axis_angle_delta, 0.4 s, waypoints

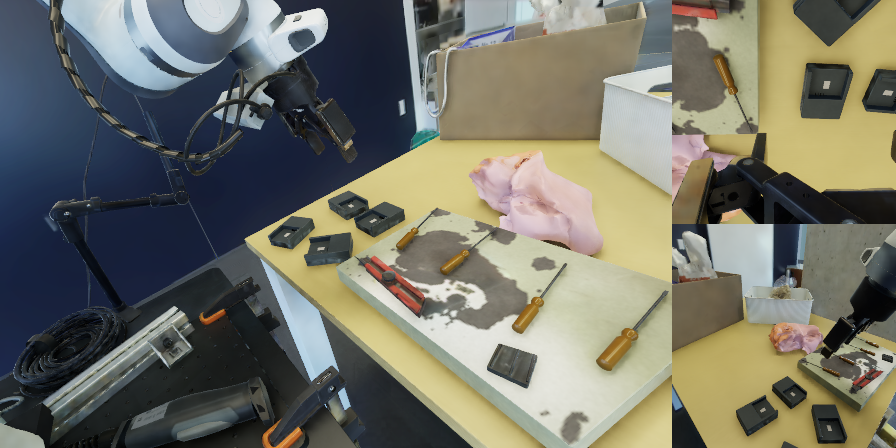R 562 106 201, 37 2 -93, -4 100 0, 87. Camera 294 -361 377, 39 78 -49, 81 -55 -22

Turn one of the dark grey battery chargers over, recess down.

position: 8.6 4.0 -13.8; rotation: -0.07 -0.49 -0.87 4.0
